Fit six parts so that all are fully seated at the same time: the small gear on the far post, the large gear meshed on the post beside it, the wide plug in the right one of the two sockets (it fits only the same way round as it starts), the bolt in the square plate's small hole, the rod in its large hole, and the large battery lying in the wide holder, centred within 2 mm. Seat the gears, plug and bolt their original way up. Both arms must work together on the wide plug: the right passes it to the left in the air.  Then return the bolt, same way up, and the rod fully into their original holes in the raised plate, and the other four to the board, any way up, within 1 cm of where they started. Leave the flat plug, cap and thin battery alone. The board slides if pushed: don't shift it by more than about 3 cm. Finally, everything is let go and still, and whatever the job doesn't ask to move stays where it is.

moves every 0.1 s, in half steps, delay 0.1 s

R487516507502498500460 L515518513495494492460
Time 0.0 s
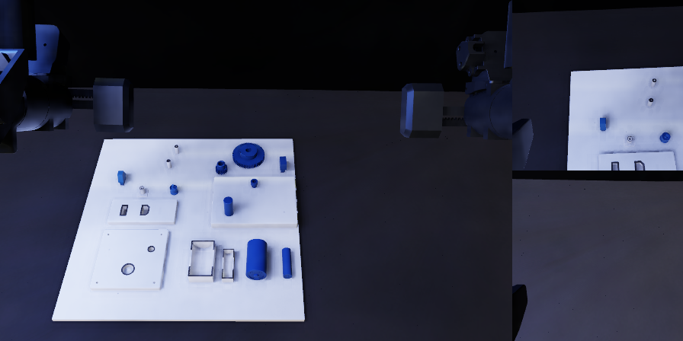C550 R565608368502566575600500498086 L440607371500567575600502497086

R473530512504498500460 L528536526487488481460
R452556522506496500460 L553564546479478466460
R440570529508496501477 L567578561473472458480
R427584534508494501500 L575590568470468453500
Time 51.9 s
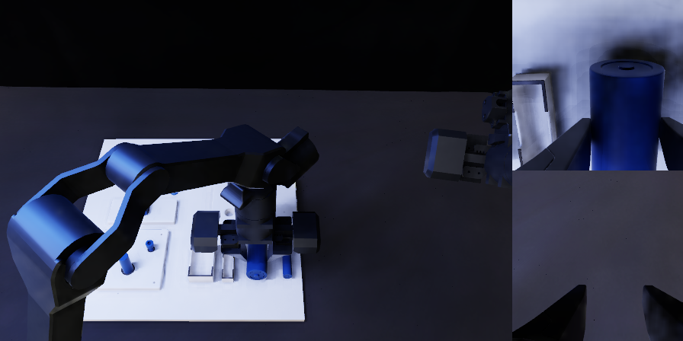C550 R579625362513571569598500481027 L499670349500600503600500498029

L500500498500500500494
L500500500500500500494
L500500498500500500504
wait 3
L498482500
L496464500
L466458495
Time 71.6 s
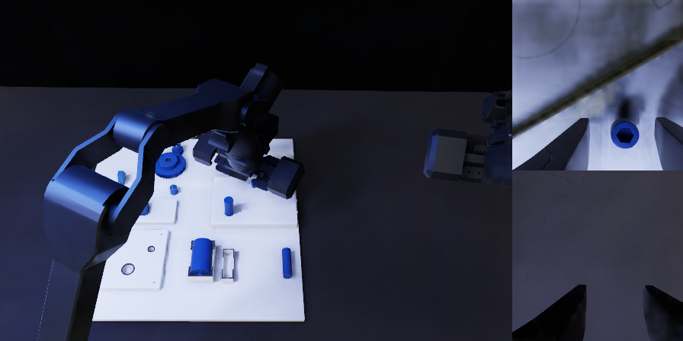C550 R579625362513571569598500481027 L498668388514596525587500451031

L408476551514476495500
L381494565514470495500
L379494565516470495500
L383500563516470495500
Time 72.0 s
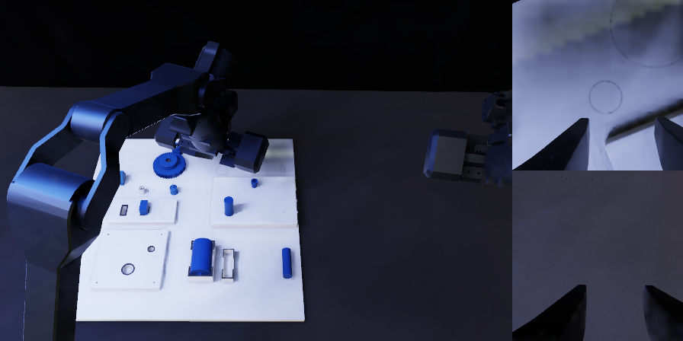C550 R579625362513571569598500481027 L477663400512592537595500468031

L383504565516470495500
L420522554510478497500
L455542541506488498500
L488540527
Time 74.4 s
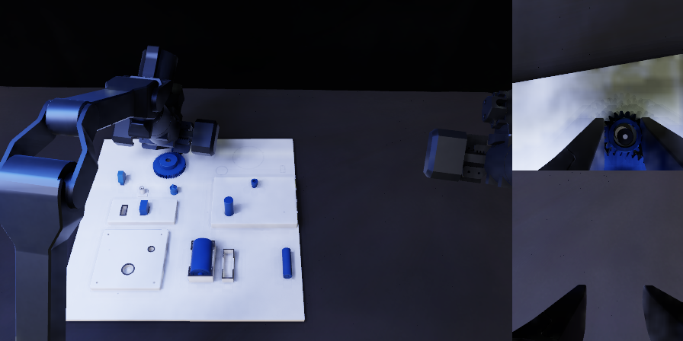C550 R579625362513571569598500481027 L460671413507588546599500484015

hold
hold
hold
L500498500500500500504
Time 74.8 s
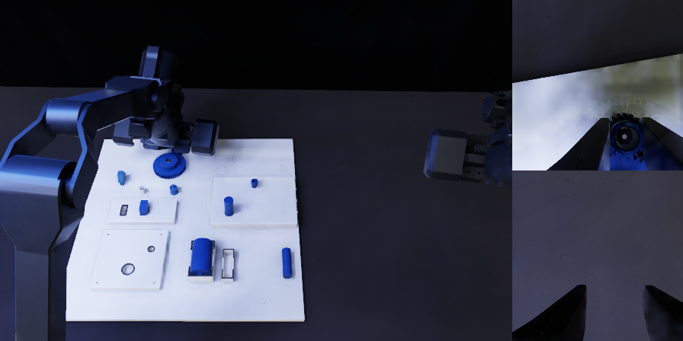C550 R579625362513571569598500481027 L460671413507588546599500484012

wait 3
L500480500
L500462500
L515450491500504500500
L531450482500508500500
L567476465500516500500
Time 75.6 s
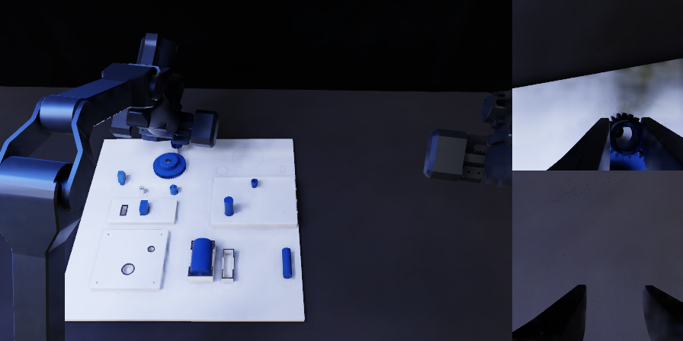C550 R579625362513571569598500481027 L462664412508589546598500482012

L594500451502522500500
L594522449500522500500
L582526456500520500500
L544534477500510500500
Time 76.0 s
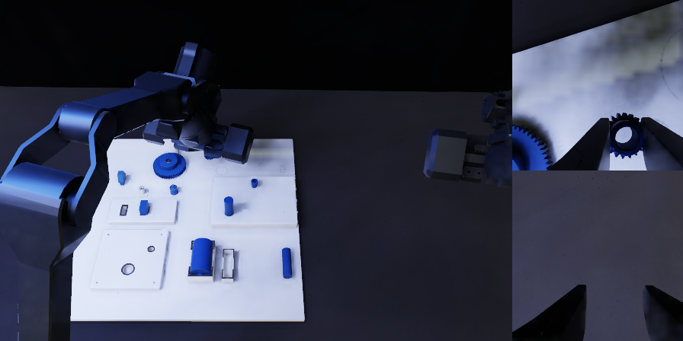C550 R579625362513571569598500481027 L479664403514588544595500468012

L517538493
L500532500
L500522498
L500510498
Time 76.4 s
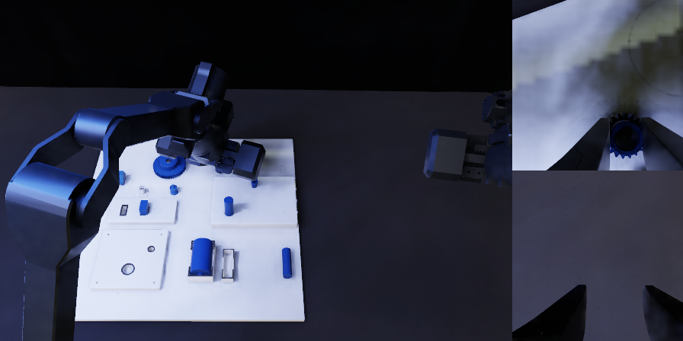C550 R579625362513571569598500481027 L483671401516588544594500465012

L498504500
hold
hold
L500500500500502500537
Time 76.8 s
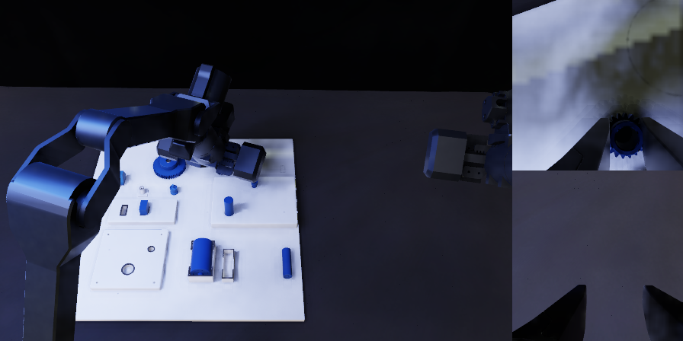C550 R579625362513571569598500481027 L483671401516588544594500465012

L500500500500502500537
L502500500500500500526
hold
hold
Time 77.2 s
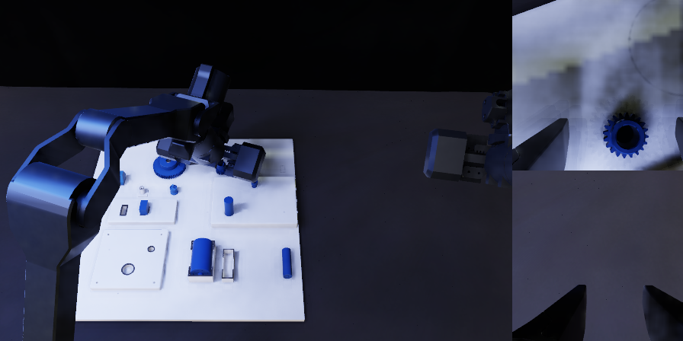C550 R579625362513571569598500481027 L483671401516588544594500465050

hold
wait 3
L496480496
L491460491
L450464494500490500500
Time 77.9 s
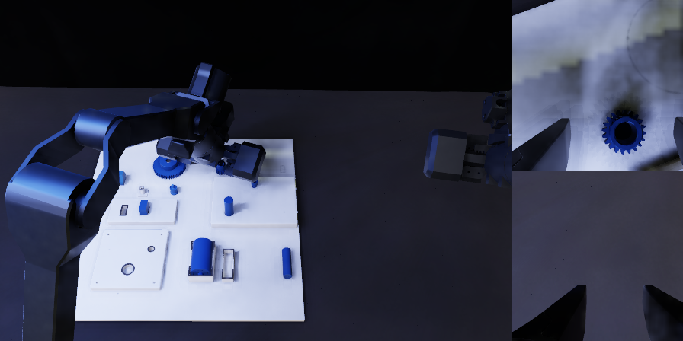C550 R579625362513571569598500481027 L482669400516588544594500465049

L408480497500478500500
L384496497498472500500
L388498497500474500500
L425514508500484500500
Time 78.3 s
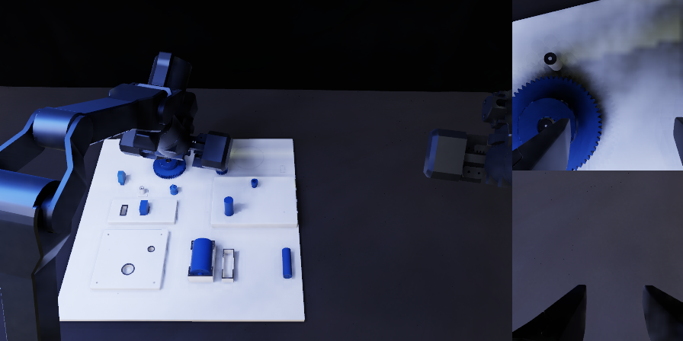C550 R579625362513571569598500481027 L462665400509589546598500481049

L465532517500492500500
L493532517
L499528514
L499512508
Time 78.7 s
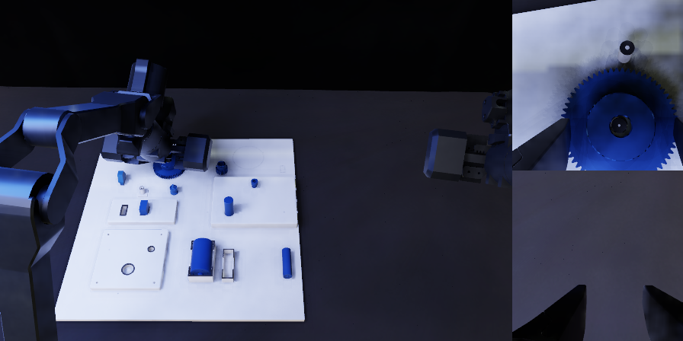C550 R579625362513571569598500481027 L458670403507589546599500485049

L500504504
hold
hold
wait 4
L500500498500500500475
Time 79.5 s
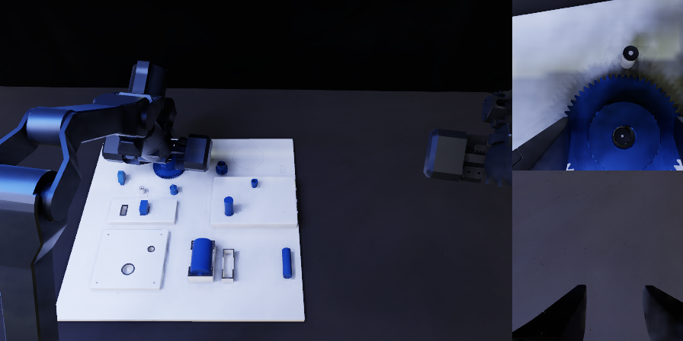C550 R579625362513571569598500481027 L458671404507588546599500485049

L500502498500500500475
L500500498500500500489
L500500500500500500495
L502500500500500500495
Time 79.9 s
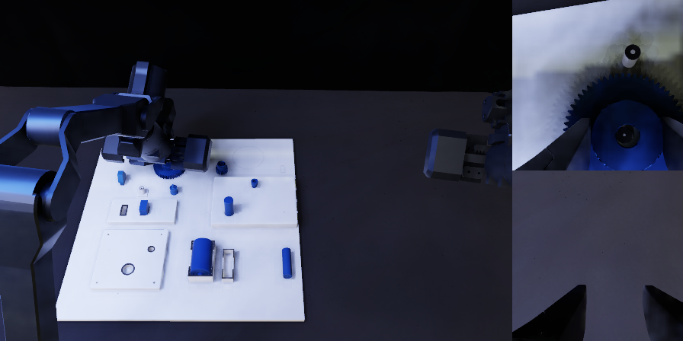C550 R579625362513571569598500481027 L457671403507589546599500485030

L500500500500500500495
L500498500500500500505
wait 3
L500480502
L500460500
L518448503500504500500
L536446505500506500500
L575470512500514500500
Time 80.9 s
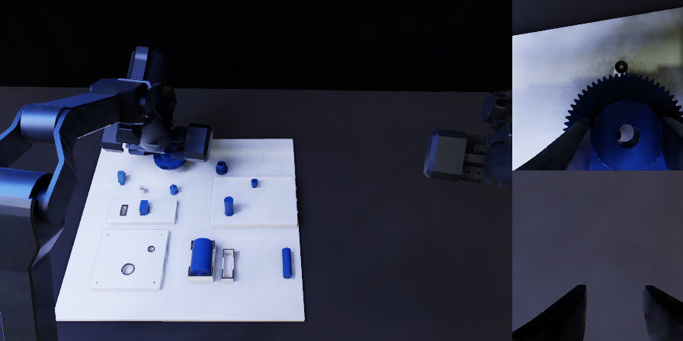C550 R579625362513571569598500481027 L460664404508589546599500483030

L607492518502520500500
L623506520502524500500
L621506520500524500500
L605512520500522500500
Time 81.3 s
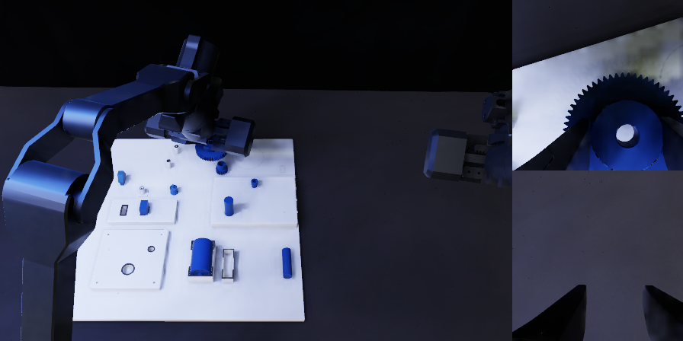C550 R579625362513571569598500481027 L481662407514588545595500469030

L589522517500518500500
L551532510500510500500
L518538505
L500534502
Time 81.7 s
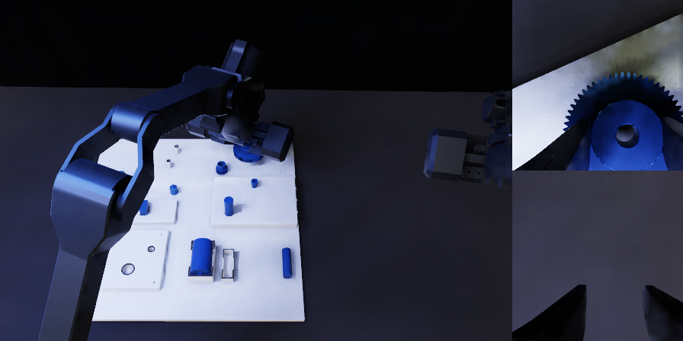C550 R579625362513571569598500481027 L496667409519588543591500459030

L500524500
L500510500
hold
hold
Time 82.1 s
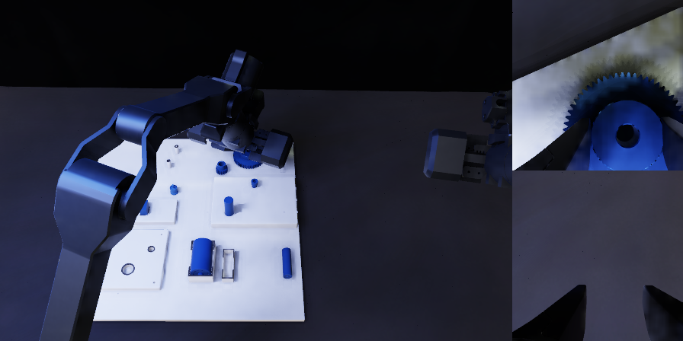C550 R579625362513571569598500481027 L496671410519588543591500460030

hold
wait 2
L500500500500500500517
L498500500500500500517
L498500500500500500511
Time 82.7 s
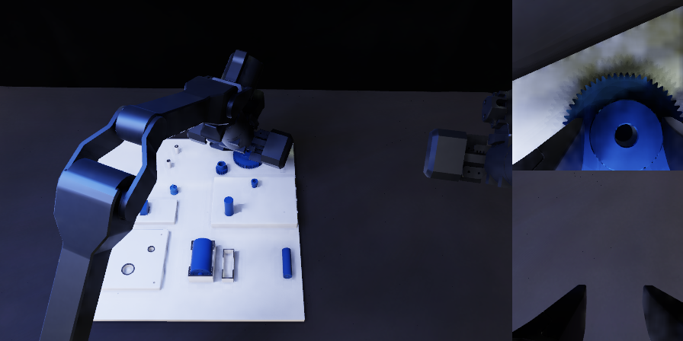C550 R579625362513571569598500481027 L496671410519588543591500460049

hold
hold
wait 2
L496476494
L491454487
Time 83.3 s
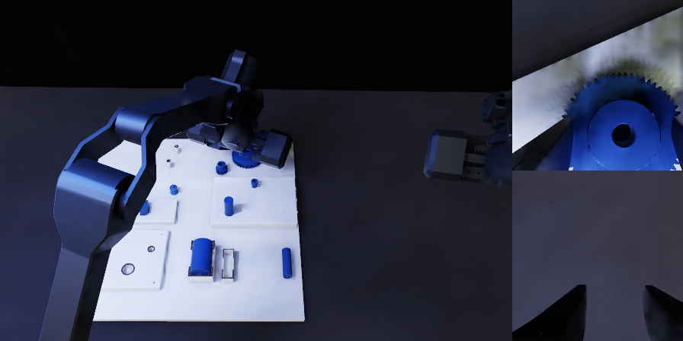C550 R579625362513571569598500481027 L495671409519589543591500460047

L453458458498488500500
L417470435496478500500
L398492418494472502500
L394500415494470502500
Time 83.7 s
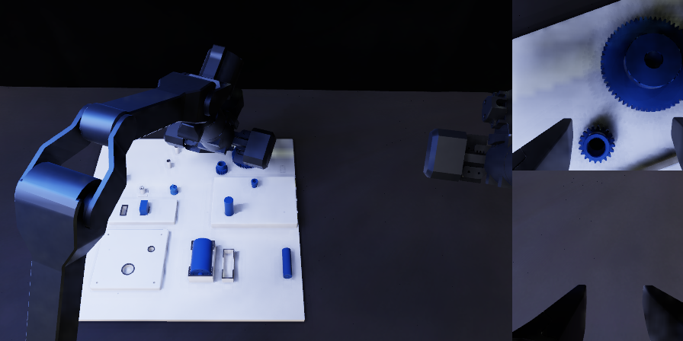C550 R579625362513571569598500481027 L481664398513590542596499471047

L394504413496470502500
L392502415496472500500
L394502415494472500500
L398504418494472500500
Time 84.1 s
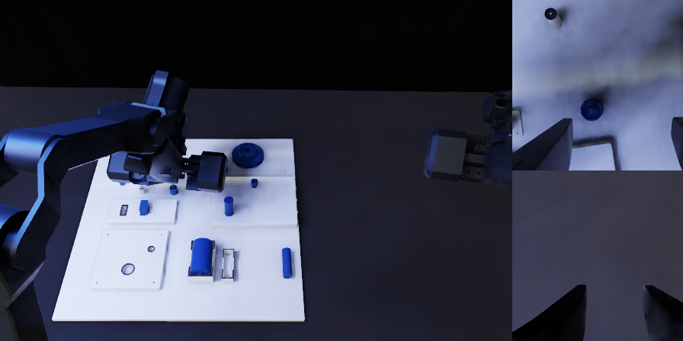C550 R579625362513571569598500481027 L462664383505591540599500488047

L432522453496482502500
L463540489498490502500
L489538511
L495530512
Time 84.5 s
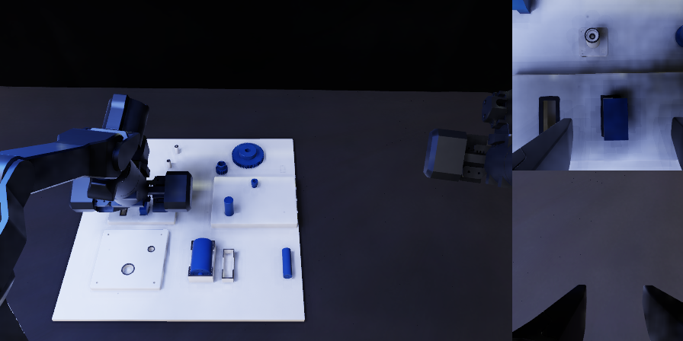C550 R579625362513571569598500481027 L450669375500592538600500500047

L499514508
L500504504
hold
hold
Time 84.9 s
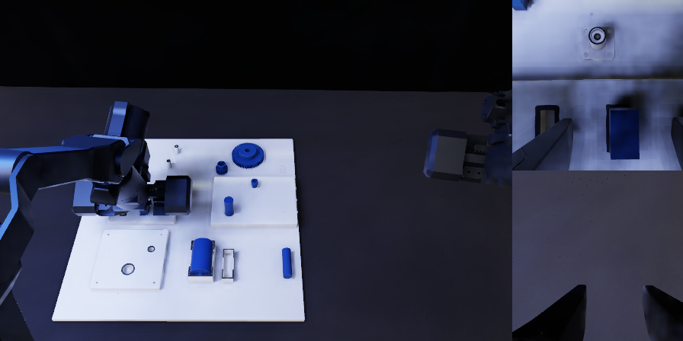C550 R579625362513571569598500481027 L450672376500592538600500500047

L502498502502500500460
L502498502502500500460
L500500502500500500474
L500500502500500500495
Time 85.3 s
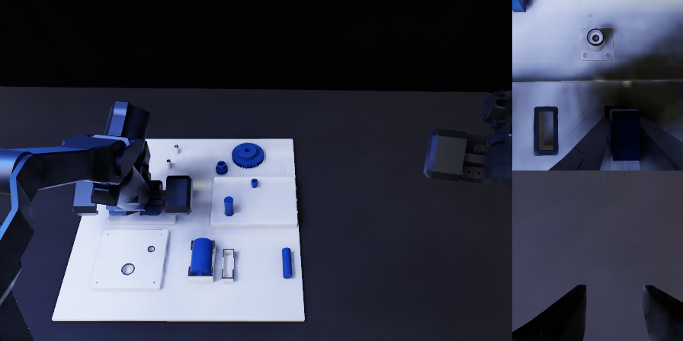C550 R579625362513571569598500481027 L450672376499592538600500500009

L500500500
hold
hold
hold
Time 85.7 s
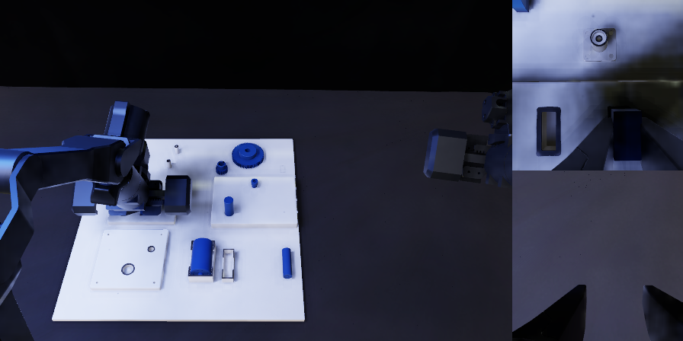C550 R579625362513571569598500481027 L450672376499592538600500500009

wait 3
L500478498
L500460498
L529452512500508500491
L560458525500514500491
L593474537500524500491
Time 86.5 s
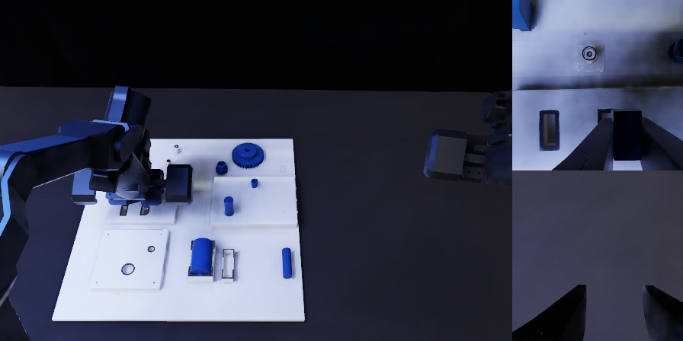C550 R579625362513571569598500481027 L453664377501592539600500497009

L607490544500526500491
L615496549500530500491
L615496549500530500491
L615496549500530500491
